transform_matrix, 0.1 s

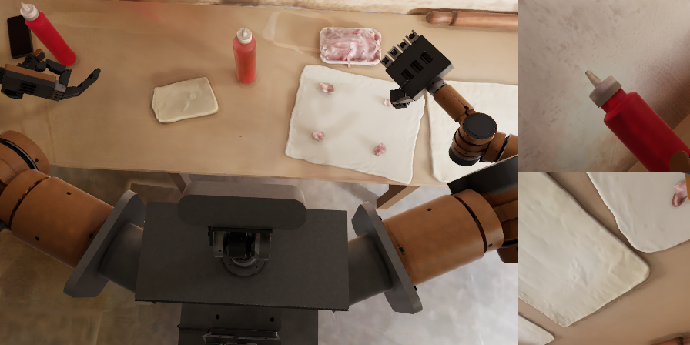R 491 -429 131, 13 -38 -92, -99 -1 -14, 61, tips -95 -71 151, -110 -133 154, -87 -153 151, -38 -90 42, -19 -109 35. L 507 600 148, 99 -1 -13, -1 -100 1, 127, tips -93 55 162, -162 190 136, -137 211 134, -37 90 43, -19 109 34. Camera -147 -21 1189, 30 1 -95, 5 -100 1
right matrix: -0.038 -0.991 0.132 0.491 -0.927 -0.015 -0.376 -0.429 0.374 -0.136 -0.917 0.131; gripper: 0.061; thumb: -0.095 -0.071 0.151; index: -0.110 -0.133 0.154; middle: -0.087 -0.153 0.151; ring: -0.038 -0.090 0.042; little: -0.019 -0.109 0.035
left matrix: 0.132 -0.006 0.991 0.507 0.011 -1.000 -0.008 0.600 0.991 0.012 -0.132 0.148; gripper: 0.127; thumb: -0.093 0.055 0.162; index: -0.162 0.190 0.136; middle: -0.137 0.211 0.134; ring: -0.037 0.090 0.043; little: -0.019 0.109 0.034

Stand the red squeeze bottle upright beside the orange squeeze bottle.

right matrix: -0.038 -0.991 0.132 0.491 -0.927 -0.015 -0.375 -0.429 0.374 -0.136 -0.918 0.131; gripper: 0.060; thumb: -0.094 -0.072 0.151; ring: -0.038 -0.091 0.042
left matrix: 0.137 0.010 0.991 0.506 0.005 -1.000 0.009 0.651 0.991 0.004 -0.137 0.145; gripper: 0.126; thumb: -0.093 0.056 0.162; ring: -0.037 0.091 0.043; little: -0.019 0.109 0.035
